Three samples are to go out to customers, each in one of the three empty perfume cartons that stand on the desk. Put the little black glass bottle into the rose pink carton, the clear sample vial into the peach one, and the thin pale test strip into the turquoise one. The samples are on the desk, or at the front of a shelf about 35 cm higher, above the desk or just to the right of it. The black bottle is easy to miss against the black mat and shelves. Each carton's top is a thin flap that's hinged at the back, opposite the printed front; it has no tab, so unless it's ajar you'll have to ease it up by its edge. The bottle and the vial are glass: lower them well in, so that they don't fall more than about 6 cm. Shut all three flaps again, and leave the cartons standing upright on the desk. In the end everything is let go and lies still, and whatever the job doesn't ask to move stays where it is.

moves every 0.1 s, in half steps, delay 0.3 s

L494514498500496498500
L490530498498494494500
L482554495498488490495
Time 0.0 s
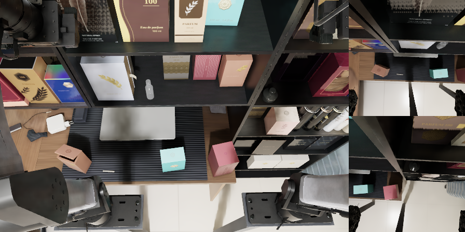C562 R580589347499588547600500501094 L442590346498588548600501502094

L474560495505484486495
L474558495509482484500
L476556501513482483500
L476556507513482483500
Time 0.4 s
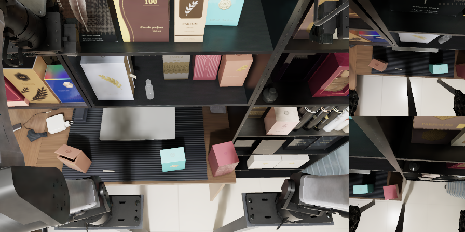C562 R580589347499588547600500501094 L440598345500591542600498505091

L476560507513480483500
L483536511515486487500
L482536509515486487492
L480540509515484487492
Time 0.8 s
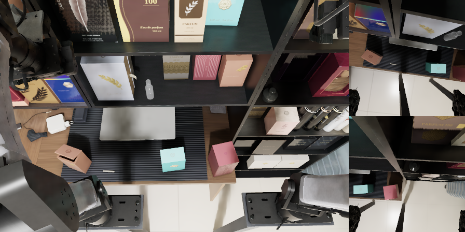C562 R580589347499588547600500501094 L436612342503592540598490516090

L474560503511480483500
L482542507511486486500
L479540511511486486500
L477548513511484486500
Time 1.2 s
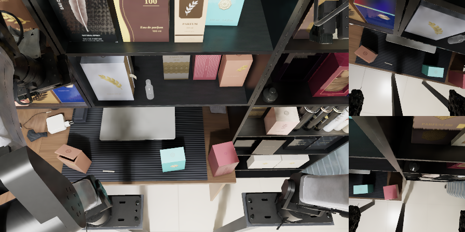C562 R580589347499588547600500501094 L432622341505591541596483524082

L474570505507480482500
L482556505505486484500
L480554509507486484492
L475556511509484484492
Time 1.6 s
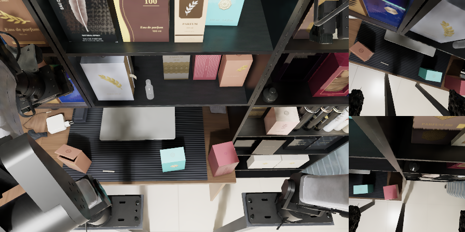C562 R580589347499588547600500501094 L429631340507590542592478532082

L472574505507480482500
L480556505507484484500
L478554507507486486500
L473554511509484484500
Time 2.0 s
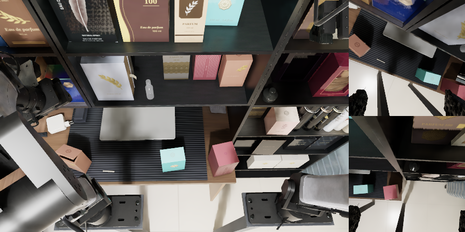C562 R580589347499588547600500501094 L425642338510590542587471540075

L472574505507480482500
L482558503505484484500
L480554505507486486492
L474554509509484486492
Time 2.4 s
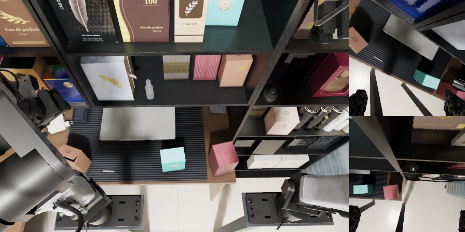C562 R580589347499588547600500501094 L421653337513590542581466548075

L472574503507480482500
L482558499505484484500
L482556503507484484500
L476558507509484484500
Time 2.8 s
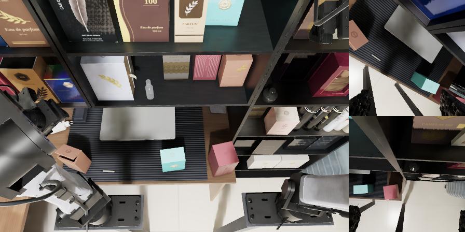C562 R580589347499588547600500501094 L417664337515589543574461555067

L474574501505480480500
L482556501505484484500
L478552505507484486493
L470554509509482486493
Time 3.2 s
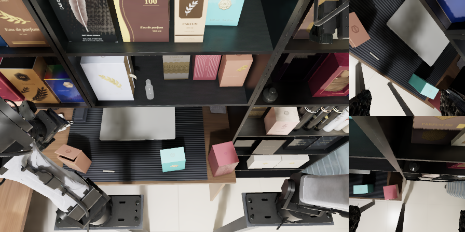C562 R580589347499588547600500501094 L414676335518588543566456561067

L466572504507480482500
L470550509507484486500
L463546512509484488495
L461550514509482488495
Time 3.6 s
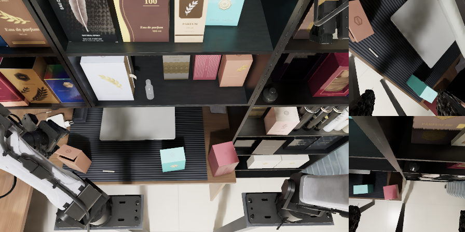C562 R580589347499588547600500501094 L412687333522587543557452567061

L460570508507478484500
L474554505505482484500
L474552505505484484500
L470556507507482484500
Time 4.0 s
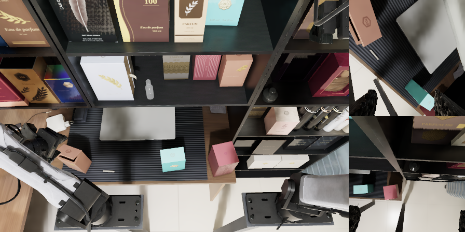C562 R580589347499588547600500501094 L407698333523586545549449571056

L466574502505480480500
L480556499505482482500
L484552501505484484494
L482546505507486486494
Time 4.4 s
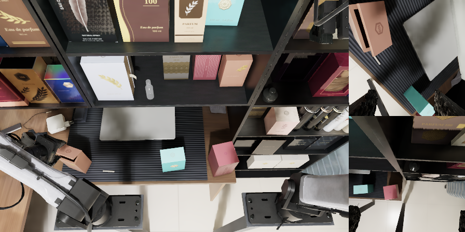C562 R580589347499588547600500501094 L403709333524585547540447575056

L476552507507486486500
L484542503505486488500
L488532503506490492500
L490524508508494496500
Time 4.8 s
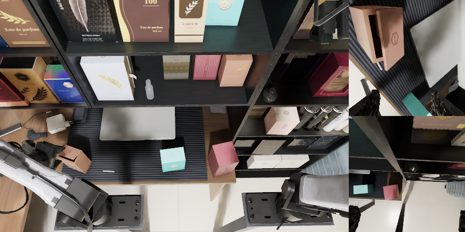C562 R580589347499588547600500501094 L399718332525584549532445578050

L486524509508496498500
L488520509508496498500
L490518508508496496500
L492516508508496496500
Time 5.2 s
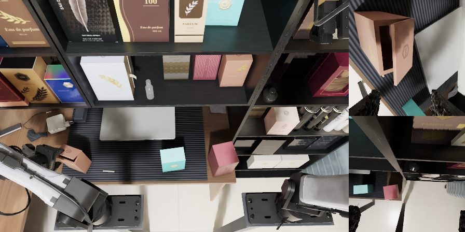C562 R580589347499588547600500501094 L397723332524583550529445578050

L494516508506496496500
L494516506506496498500
L496514506506496496500
L500510504506496496500
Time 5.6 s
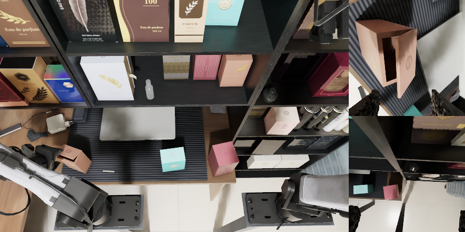C562 R580589347499588547600500501094 L394727334521583552530444577050

L502506502504496494500
L504504502504498494500
L506504500504498492500
L506504500504498492500
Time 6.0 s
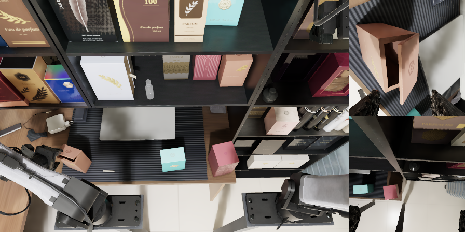C562 R580589347499588547600500501094 L393728334520583552530444577050

L506504500504498494500
L506502500
L504500500
hold
